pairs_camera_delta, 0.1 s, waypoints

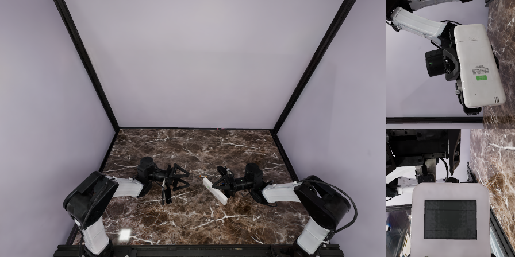R 98 277 747, -98 16 -8, 6 73 68, 55. L -29 231 736, 99 13 -10, -2 71 71, 95. Camera 874, 3 -69 -72

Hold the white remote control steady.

R: position x=-16 y=-20 z=-34 rotation rx=+2.8 ry=-9.0 rz=-1.7 grip=-11 | L: position x=+2 y=+2 z=-1 rotation rx=+1.4 ry=+1.5 rz=+1.8
